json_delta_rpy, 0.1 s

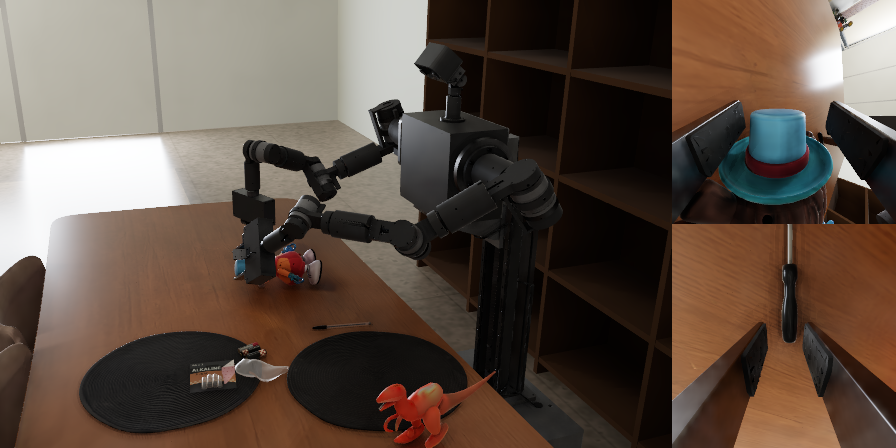R 492 -323 37, 0 -1 -100, -41 91 -1, 29. L 595 -75 81, 32 -75 -57, -13 -64 76, 68. Camera 946 1679 845, -32 -88 -34, -94 34 0

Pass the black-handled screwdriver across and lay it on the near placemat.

{"right": {"position": {"x": -0.6, "y": 1.2, "z": -5.4}, "grip": 0.31}, "left": {"position": {"x": -4.0, "y": 7.4, "z": 9.4}}}
